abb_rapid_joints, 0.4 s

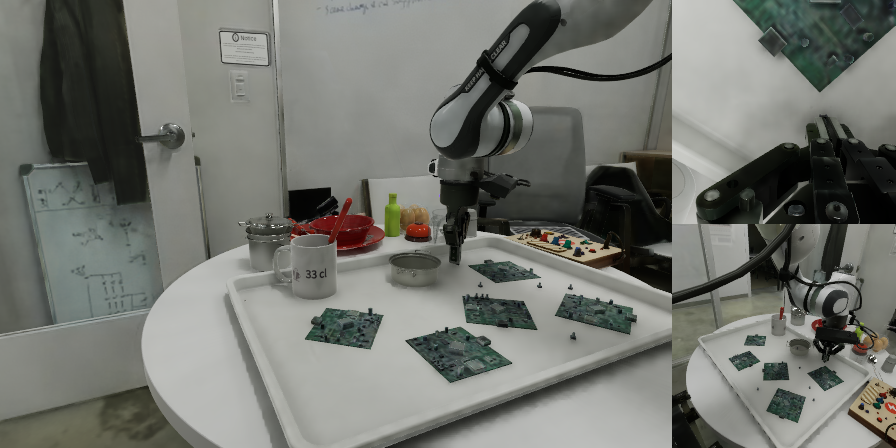R joints -14 52 6 -86 -7 138 -34, 695 -109 24, -1 0 -100, -49 87 0, 2. Camera 129 497 305, 84 -47 -25, -49 -87 -2
MoveAbsJ [-14.2,52.4,6.3,-86.0,-6.8,137.5,-33.8], vmax, fine, tool0;
g_MoveTo 1.5;

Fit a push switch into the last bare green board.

MoveAbsJ [-14.6,48.1,6.6,-89.1,-6.6,136.4,-33.9], vmax, fine, tool0;
g_MoveTo 0.0;
